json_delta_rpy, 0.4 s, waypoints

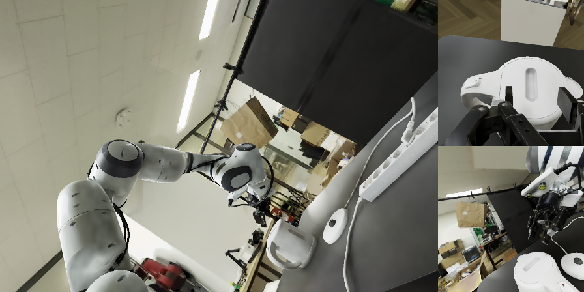R 590 338 213, -5 81 -58, 100 9 4, 55. Camera -61 -564 337, 69 71 17, 46 -24 -85

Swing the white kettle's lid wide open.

{"arm": {"position": {"x": 34.3, "y": 18.1, "z": -12.0}, "rotation": {"roll": 0.0, "pitch": 2.4, "yaw": 0.8}, "grip": 0.63}}
